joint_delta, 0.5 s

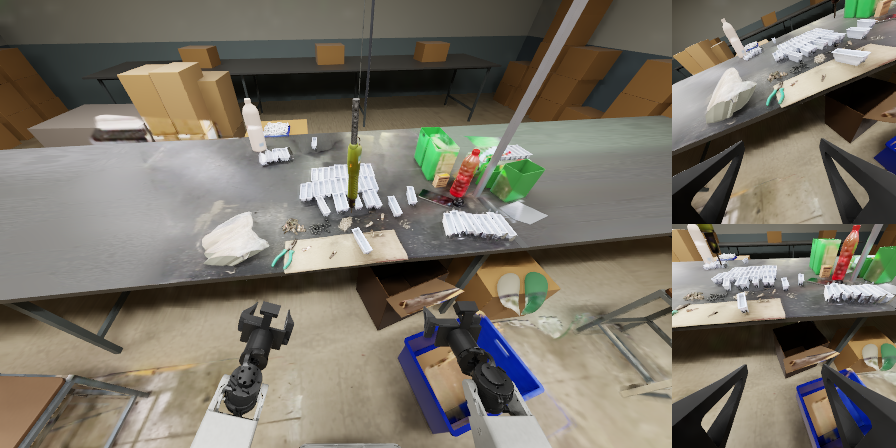R joints 32 -4 -2 127 -5 -27 0, 438 -235 135, 92 2 -38, 1 -100 -2, 89. L joints -32 14 -2 -126 -5 27 -2, 440 245 134, 93 -1 -37, -13 -95 -29, 89. Torso joints -88. Base. Camera 156 61 758, 71 0 -70, 0 -100 0

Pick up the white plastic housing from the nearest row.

R500500500500500500500500 T535
